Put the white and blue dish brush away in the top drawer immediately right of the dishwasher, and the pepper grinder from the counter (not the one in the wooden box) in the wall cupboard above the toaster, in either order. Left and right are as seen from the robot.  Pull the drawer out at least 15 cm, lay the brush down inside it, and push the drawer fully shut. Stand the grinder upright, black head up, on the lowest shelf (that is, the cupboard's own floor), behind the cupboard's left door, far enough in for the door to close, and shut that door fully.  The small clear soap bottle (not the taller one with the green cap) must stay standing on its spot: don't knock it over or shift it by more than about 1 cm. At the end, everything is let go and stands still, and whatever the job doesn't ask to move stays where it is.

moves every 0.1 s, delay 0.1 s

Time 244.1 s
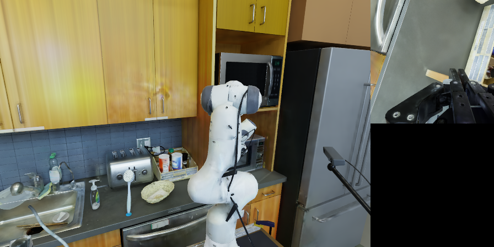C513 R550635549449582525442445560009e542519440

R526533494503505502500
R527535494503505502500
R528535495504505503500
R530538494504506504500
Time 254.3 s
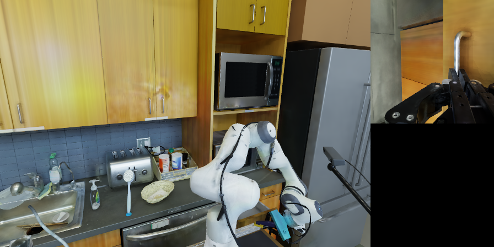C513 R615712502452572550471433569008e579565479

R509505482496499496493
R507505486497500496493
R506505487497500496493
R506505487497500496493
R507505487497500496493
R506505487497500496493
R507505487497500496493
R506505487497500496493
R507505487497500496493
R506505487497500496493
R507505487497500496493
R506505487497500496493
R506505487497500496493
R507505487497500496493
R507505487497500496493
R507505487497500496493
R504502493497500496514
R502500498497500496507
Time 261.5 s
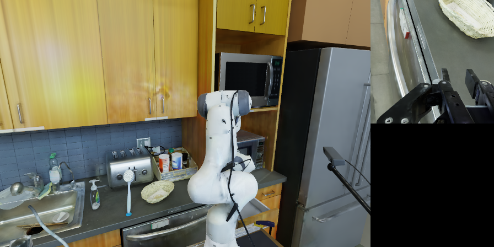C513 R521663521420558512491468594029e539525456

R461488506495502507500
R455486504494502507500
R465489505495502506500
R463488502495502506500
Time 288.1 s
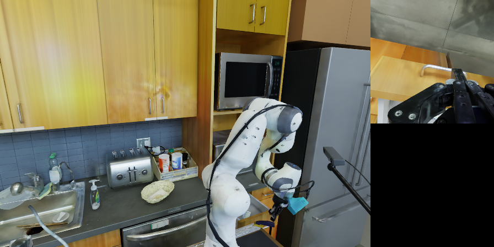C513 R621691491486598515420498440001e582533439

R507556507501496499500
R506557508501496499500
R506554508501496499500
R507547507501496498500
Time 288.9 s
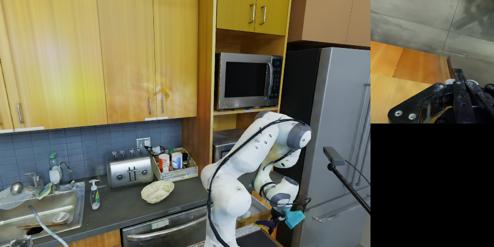C513 R620710493485598516420498440001e595547445

R497517522501497498500
R492516530502498499500
R489515536503499500500
R485515542506501503500
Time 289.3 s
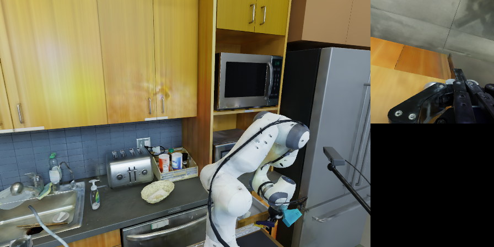C513 R618711498485598516422498438001e595549447

R482515549509503505500
R480515552510504506500
R479515555512505507500
R479515556513505508500
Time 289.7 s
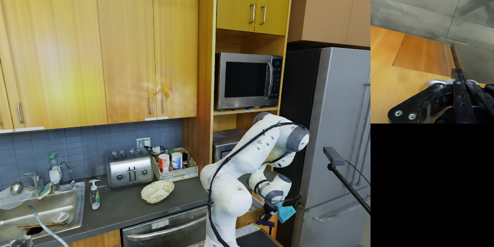C513 R613711508482596521421499439001e596551448

R480515553513505508500
R480515554513506508500
R479515556513506509500
R480515555513506508500
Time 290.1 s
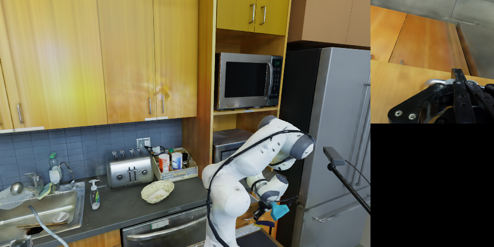C513 R608711521476592531419499441001e601557446

R479514557513506508500
R479514558513507509500
R480513556513507509500
R482513553511506507500
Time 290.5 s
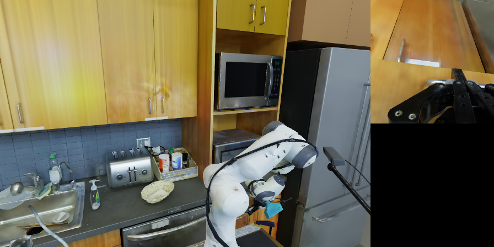C513 R602711534471587540418499443001e605564446

R483513550508506505500
R485513546506505503500
R486512543504504501500
R489511537503504501500
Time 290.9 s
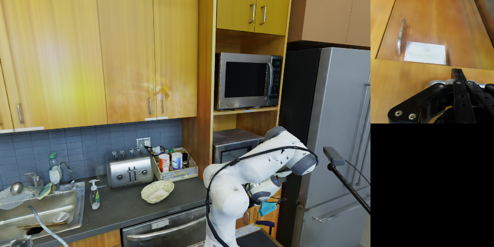C513 R597712544469583546416498445001e607571447

R491511532502503500500
R493511528502503500500
R495512524502503500500
R496513521502503500500
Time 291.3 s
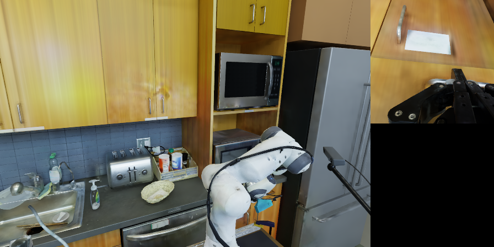C513 R594711552469583546416499445001e605572452

R497514518502503500500
R497515517502503501500
R496516517502503501500
R496516518502503501500
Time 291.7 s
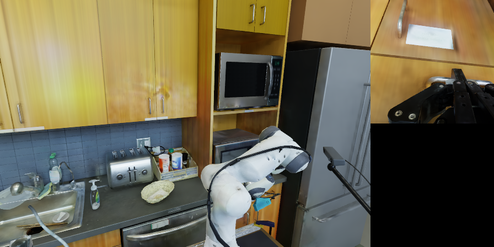C513 R594711554469583547416499445000e604572454

R496516518502503501500
R496516518502503501500
R496516518502503501500
R496516518502503500500
R496516518502503500500
R496516518502503500500
R496516518502503500500
R496516518502503500500
R496516518502503500500
R496516518502503500500
R496516518502503500500
R496516518502503500500
R496516518502503500500
R500500500500500500500
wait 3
R499502498
R499503498
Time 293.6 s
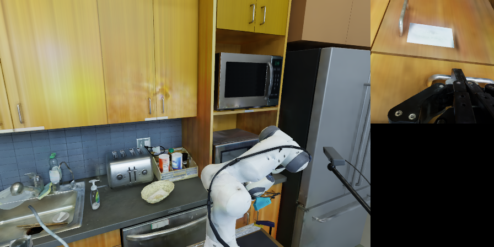C513 R594710555469583547416499445001e604571454

R499503498
R501503495
R503503491
R506500486
R509497481
R513490473
R515483466
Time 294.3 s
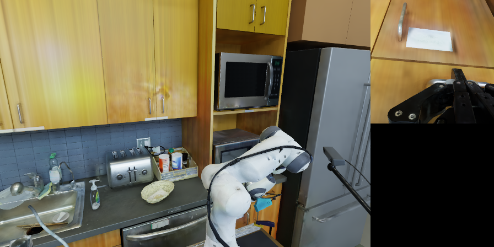C513 R595711552469583546415498447001e605571452

R509472463501498499514
R502464463501497499513
R489454468501497499535
R479448473501497498523
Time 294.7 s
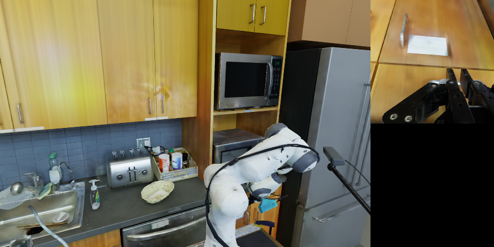C513 R598705543469583547415497448015e606565444

R472444476500497498540
R470443478500498498532
R480458482499499498522
R490474486499500498509
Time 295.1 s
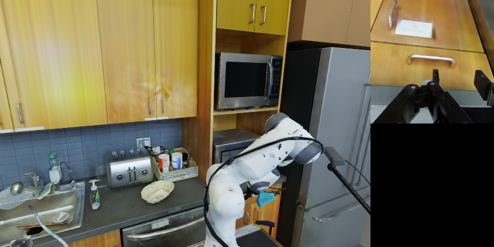C513 R590690538467582547416498446056e602554436

R499488491
R502494497
R503496501
R504496502
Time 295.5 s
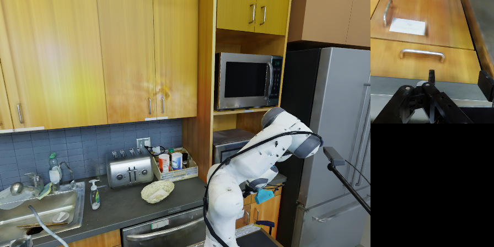C513 R587686535468583546416498445061e599548434

R504495502
R503496502
R501497502
R500498501
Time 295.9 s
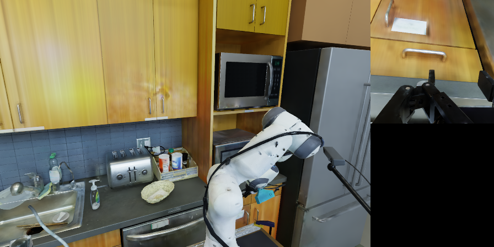C513 R588685535469583547416498446061e599548433

hold
hold
hold
hold
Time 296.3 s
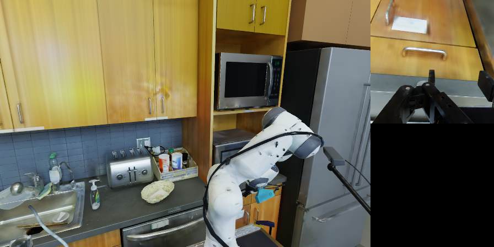C513 R588685536468583547416498446061e599548433

hold
hold
hold
hold
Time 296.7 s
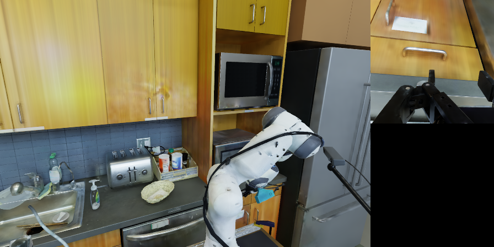C513 R588685536469583547416499446061e599548433

hold
hold
hold
hold
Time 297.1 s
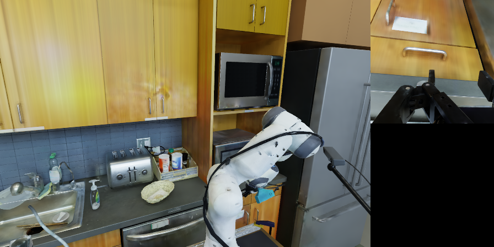C513 R588685536469583547416499446061e599547433

hold
hold
hold
hold
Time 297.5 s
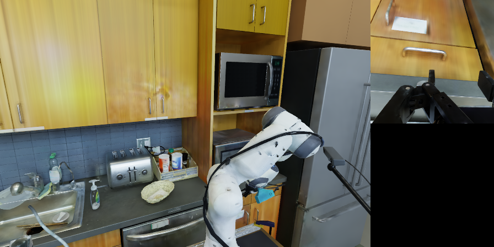C513 R588685535469583547416499446061e599547433

done
